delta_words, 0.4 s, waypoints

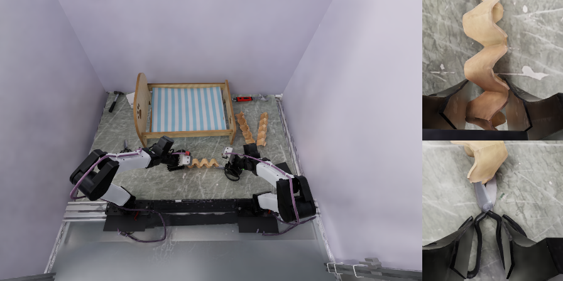R 151 956 395, -67 70 24, 34 0 94, 37. L -94 951 413, 69 71 14, 0 19 -98, 42. Camera 974, 5 86 51, 100 -6 0

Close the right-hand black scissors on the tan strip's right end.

R right 2 up 4 near 2 tipnear 1 cw 1 tipright 1 open 21 L left 2 down 2 near 2 tipnear 1 tipleft 1 close 2
